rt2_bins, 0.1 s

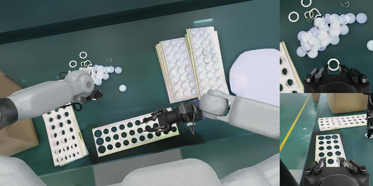R 274 -49 95, -3 78 -62, 100 3 -1, 31. L 454 132 31, 14 -4 -99, -28 -96 0, 30. Camera 116 -1 1208, 26 -5 -96, -19 -98 0

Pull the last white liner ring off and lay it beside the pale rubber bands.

0 128 128 128 128 128 128 166 136 127 133 128 126 129 199
